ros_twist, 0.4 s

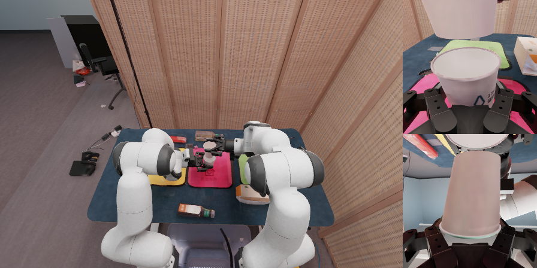R 539 5 253, 15 98 -14, -99 15 3, 65. L 522 -13 93, 15 -94 -31, -99 -16 0, 61. Camera -120 -3 1133, 64 4 -76, 4 -100 -2

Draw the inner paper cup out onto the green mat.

right_twist: {linear: {x: 0.000, y: -0.001, z: -0.003}, angular: {x: 0.00, y: 0.00, z: 0.00}}
right_gripper: {position: 0.065}
left_twist: {linear: {x: 0.000, y: 0.000, z: 0.000}, angular: {x: 0.00, y: 0.00, z: 0.00}}
left_gripper: {position: 0.061}
